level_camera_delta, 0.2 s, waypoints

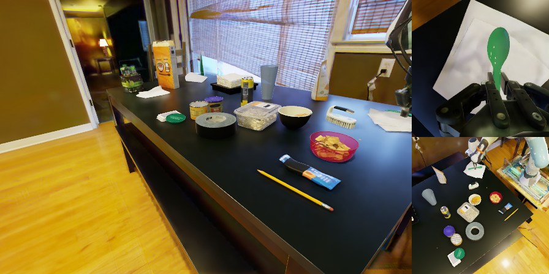R 717 287 684, 0 100 -4, -99 0 -11, 16. Camera 324, -3 45 89, 100 6 0

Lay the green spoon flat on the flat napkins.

R502512509504498501484
